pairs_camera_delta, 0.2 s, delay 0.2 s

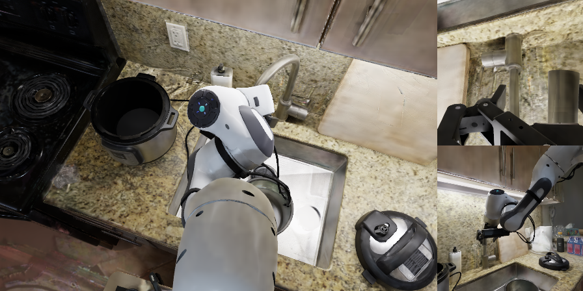R 104 -102 846, 38 -11 92, -81 -52 27, 73. Camera 1105, 0 -44 -90

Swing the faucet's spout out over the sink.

position x=+69 y=+53 z=-28 rotation rx=+0.3 ry=-2.1 rz=-2.7 grip=-1
